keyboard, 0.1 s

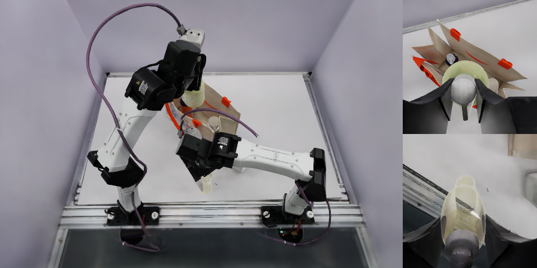R 0 760 289, -26 91 32, 80 2 60, 51. L -30 518 504, 21 45 87, 97 2 -25, 29. Camera 961, 0 87 50, 100 0 0

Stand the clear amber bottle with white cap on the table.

R> a5 f7 w1 x41 L> x29
